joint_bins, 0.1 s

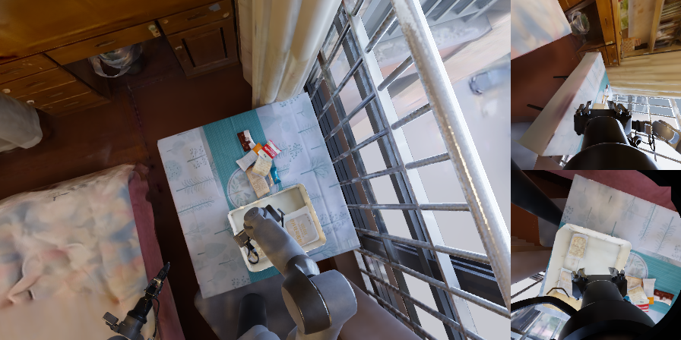R joints -94 -69 22 118 66 -2 -31, 325 -308 107, -8 0 -100, 100 2 -8, 74. L joints 32 -20 22 -120 -151 21 -15, 416 48 156, 38 -82 -43, 18 -39 90, 46. Camera 413 -333 1361, 7 -6 -100, -62 -79 1

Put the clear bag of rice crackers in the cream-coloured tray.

127 130 127 122 120 136 125 232 128 128 128 128 128 128 128 134
